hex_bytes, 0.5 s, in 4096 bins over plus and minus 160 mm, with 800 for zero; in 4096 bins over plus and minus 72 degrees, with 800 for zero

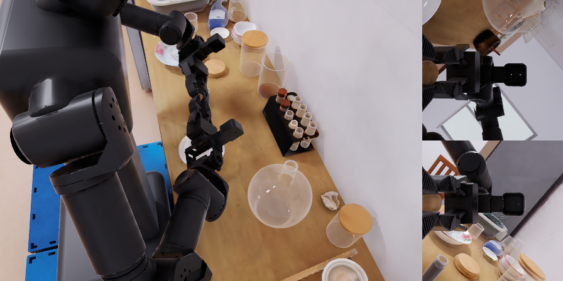R -37 732 662, -10 0 99, 64 76 7, 19. L -41 734 685, 11 0 -99, -64 -77 -7, 25. Camera 935, 0 82 58, 100 0 0

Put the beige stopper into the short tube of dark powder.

7F47F05F1800800800BDF8017E76FC8477B67E0D81
